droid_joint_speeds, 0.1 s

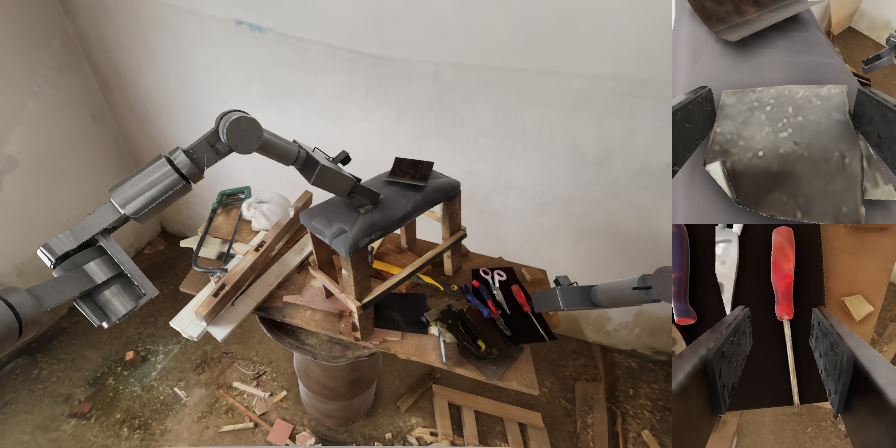R joints 122 -58 -85 -96 34 100 -3, 535 -507 76, 51 4 -86, 7 -100 -1, 33. L joints -151 -95 142 -70 -61 59 7, 673 -64 324, 26 -78 -57, -90 -40 14, 79. Torso joints 387. Base. Head 0 40. Camera 57 2 732, 77 0 -64, 0 -100 0

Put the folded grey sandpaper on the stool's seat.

[0.00, 0.00, 0.00, 0.00, 0.00, 0.00, 0.00, 0.67, 0.03, -0.01, -0.02, -0.01, 0.03, 0.01, 0.01, 0.18, 0.000, 0.000, 0.000, 0.00, 0.00, 0.00]
